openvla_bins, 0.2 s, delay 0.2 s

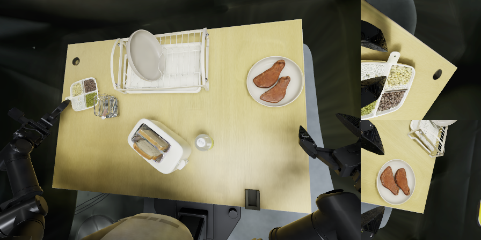R 386 -4 540, -12 -69 71, 92 -35 -19, 92. L -593 -89 989, 24 -70 67, 73 -33 -60, 45. Camera 852, -23 -12 -97

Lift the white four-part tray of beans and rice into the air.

128 128 128 128 128 128 255 133 128 134 128 128 128 58
